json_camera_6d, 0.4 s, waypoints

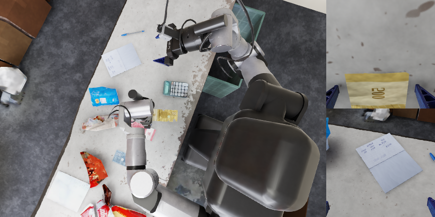R -30 -258 719, -81 -1 58, 9 -99 11, 103. L -65 35 910, 9 11 99, 6 -99 10, 83. Camera 921, 0 -11 -99
{"right": {"position": [-0.030, -0.258, 0.719], "rotation": [-0.573, -0.139, -0.807, 0.090, -0.990, 0.107], "gripper": 0.103}, "left": {"position": [-0.065, 0.035, 0.910], "rotation": [-0.994, -0.045, 0.096, 0.055, -0.993, 0.105], "gripper": 0.083}}

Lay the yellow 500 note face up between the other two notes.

{"right": {"position": [-0.030, -0.258, 0.719], "rotation": [-0.573, -0.139, -0.807, 0.090, -0.990, 0.107], "gripper": 0.103}, "left": {"position": [-0.066, 0.035, 0.910], "rotation": [-0.994, -0.046, 0.096, 0.056, -0.993, 0.104], "gripper": 0.040}}
